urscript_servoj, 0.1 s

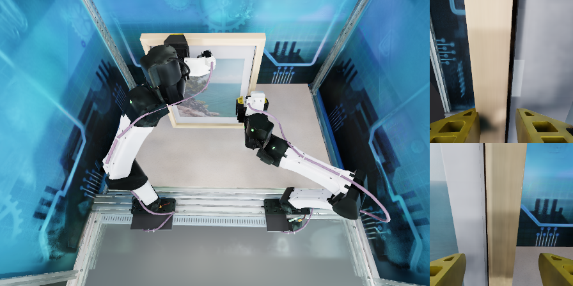R joints 53 66 59 7 56 -2, 308 -116 398, 100 -3 -1, -3 -100 4, 56. L joints -52 95 141 -45 -51 90, 319 108 614, 100 -1 1, 1 -1 -100, 27. Camera -184 0 955, 49 2 -87, 1 -100 -2
servoj([0.9323, 1.1599, 1.0308, 0.1250, 0.9750, -0.0346]) # right
rq_move(102) # right
servoj([-0.9013, 1.6617, 2.4676, -0.7844, -0.8837, 1.5646]) # left
rq_move(181) # left

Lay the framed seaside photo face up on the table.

servoj([0.9209, 1.1795, 1.0646, 0.1431, 0.9530, -0.0271]) # right
rq_move(106) # right
rq_move(255) # left
